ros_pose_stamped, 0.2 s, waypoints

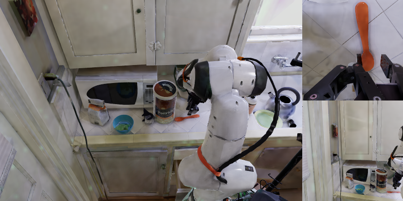R 361 -365 71, 15 17 -97, -75 66 0, 37. Camera -80 400 1077, 48 -49 -73, -71 -70 0
pose: {position: {x: 0.3607, y: -0.3651, z: 0.0713}, orientation: {x: -0.411, y: 0.905, z: 0.049, w: 0.102}}
gripper: {position: 0.0369}

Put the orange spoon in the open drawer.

pose: {position: {x: 0.3605, y: -0.3646, z: 0.0603}, orientation: {x: -0.408, y: 0.906, z: 0.049, w: 0.101}}
gripper: {position: 0.0372}
